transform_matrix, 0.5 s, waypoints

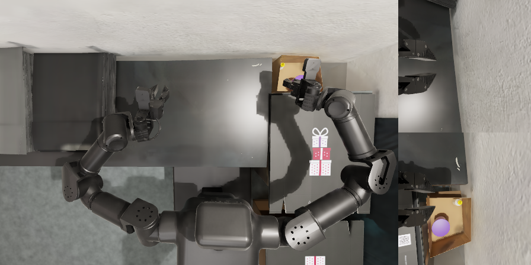R 529 -348 122, 34 -2 -94, -6 -100 0, 30. L 489 237 202, 61 -7 -79, -12 -99 0, 28. Camera 374 39 1149, -8 3 -100, 0 -100 -3
right matrix: 0.937 -0.055 0.344 0.529 -0.052 -0.998 -0.020 -0.348 0.344 0.001 -0.939 0.122; gripper: 0.030
left matrix: 0.780 -0.115 0.615 0.489 -0.089 -0.993 -0.074 0.237 0.619 0.003 -0.785 0.202; gripper: 0.028

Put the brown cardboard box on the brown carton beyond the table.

done
